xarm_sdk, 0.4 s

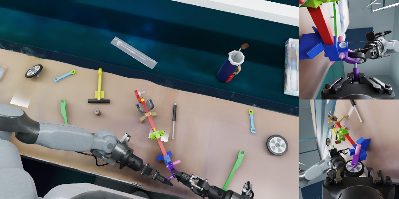R 168 -125 103, 21 89 -39, -28 -33 -90, 51. L 135 -104 97, -27 -96 0, -5 1 100, 12. Camera 136 -28 1060, 28 7 -96, 24 -97 0
right.set_servo_cartesian([167.9, -124.8, 102.7, -113.7, 10.7, -17.9])
right.set_gripper_position(488)
left.set_servo_cartesian([134.6, -104.2, 97.2, 90.0, -2.8, -15.8])
left.set_gripper_position(115)

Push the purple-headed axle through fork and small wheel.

right.set_servo_cartesian([167.3, -123.4, 102.9, -113.7, 10.7, -17.7])
right.set_gripper_position(384)
left.set_servo_cartesian([142.2, -111.4, 97.0, 90.0, -3.1, -15.6])
left.set_gripper_position(0)
